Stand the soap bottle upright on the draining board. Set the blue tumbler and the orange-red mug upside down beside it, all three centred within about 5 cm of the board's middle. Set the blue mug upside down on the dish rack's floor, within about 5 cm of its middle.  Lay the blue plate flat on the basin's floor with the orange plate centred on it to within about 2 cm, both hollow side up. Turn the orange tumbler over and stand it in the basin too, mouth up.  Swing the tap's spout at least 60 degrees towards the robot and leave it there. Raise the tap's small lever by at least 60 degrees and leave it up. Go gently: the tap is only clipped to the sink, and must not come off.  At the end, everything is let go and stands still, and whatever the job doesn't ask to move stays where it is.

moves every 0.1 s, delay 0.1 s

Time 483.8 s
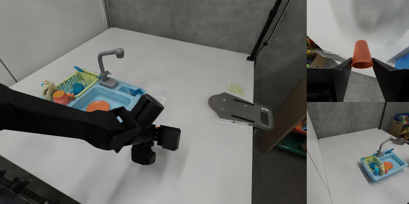C545 R501614334542574552411522540038

R378455556503496518500
R390463537501497515500
R428476516501499510500
R470491505500500504500
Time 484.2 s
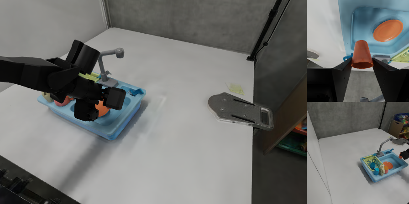C545 R457597355522579558406501535038

R496499499
R502500499
hold
hold
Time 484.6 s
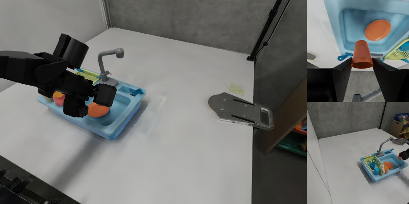C545 R454596356522579557407500536038

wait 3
R500507501
R501524503
R502542503
R501552501
R500549498
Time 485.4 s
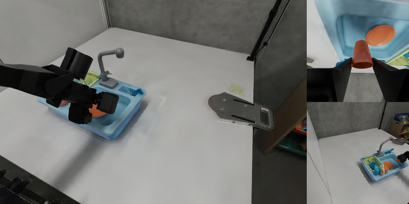C545 R454607356521579557407500536038

R500534498
R499514499
R500502500
hold
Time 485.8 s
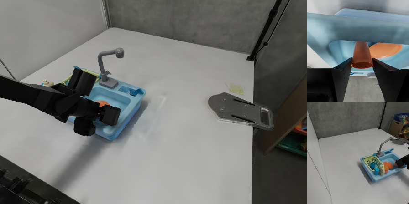C545 R453618355521579557407500536038

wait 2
R501505500
R501511499
R501513497
R501509498
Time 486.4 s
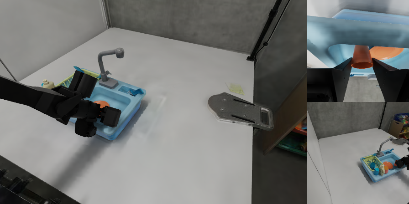C545 R454621355522579557407500536038

R500506499
R500503500501500500514
R500501500501500500511
R501501500500500500506
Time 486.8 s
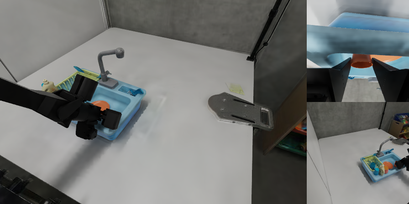C545 R454623355522579558407500536048

R500501500500500500495
R500500500500500500506
hold
hold
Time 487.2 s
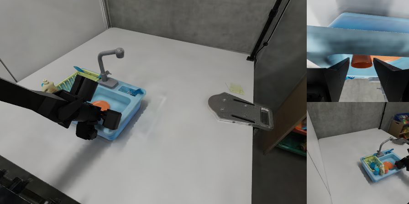C545 R454623355522579557407500536049

hold
R499483496
R497468491
R502455506503496493509
R508452524505493486509
